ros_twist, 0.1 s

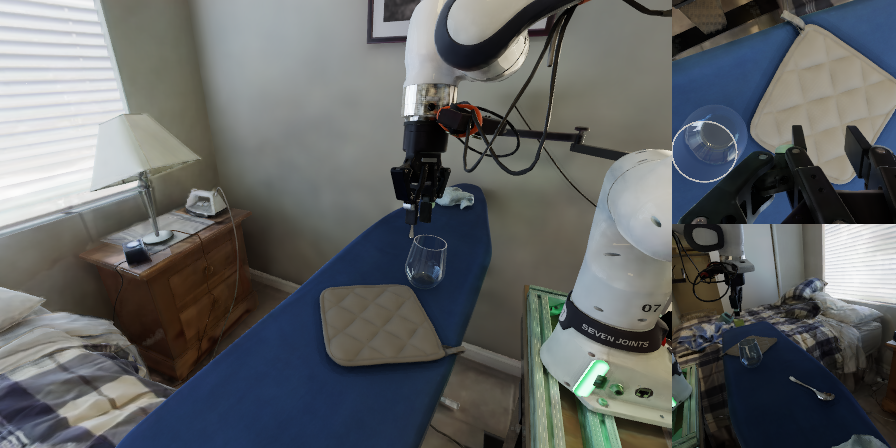R 320 44 191, -6 23 -97, 43 89 18, 35. Camera 206 586 435, 42 -80 -43, -89 -45 -2

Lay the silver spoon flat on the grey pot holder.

twist: {linear: {x: 0.021, y: -0.107, z: -0.032}, angular: {x: -0.04, y: 0.03, z: -0.25}}
gripper: {position: 0.036}
